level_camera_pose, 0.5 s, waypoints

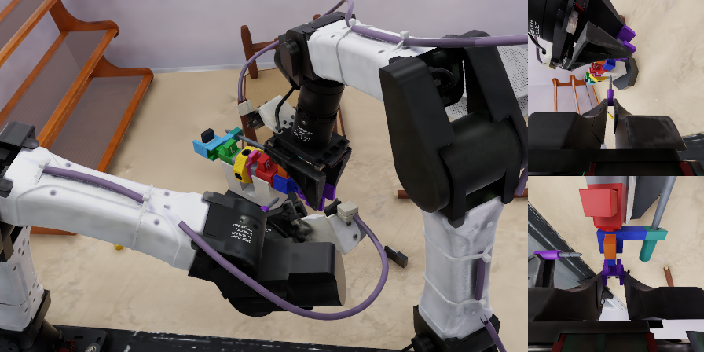R -6 575 488, -27 96 -7, 59 22 77, 38. L -90 547 426, 15 43 89, 30 84 -45, 12. Camera 701, -12 73 68, 99 16 0
R499644372473596493559522577038 L478637357515543589530584455012

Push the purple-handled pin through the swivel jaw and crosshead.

R498644373473596492559523577024 L478637357515543589529584455000
